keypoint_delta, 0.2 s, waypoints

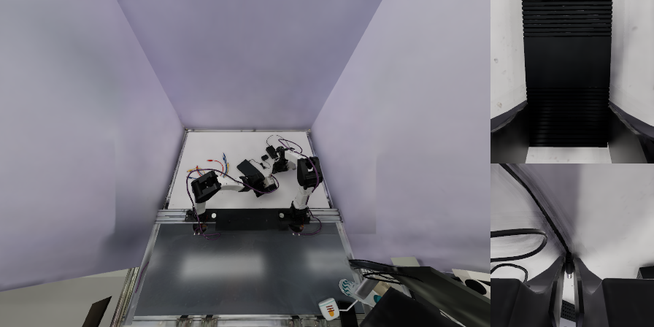R 218 940 487, 0 100 -2, 12 -2 -99, 7. L 110 935 348, 63 75 20, 31 0 -95, 65. Camera 954, -1 86 52, 100 1 0

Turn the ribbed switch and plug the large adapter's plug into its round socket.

R539465426511499502516500517 L499501501497498512507498484
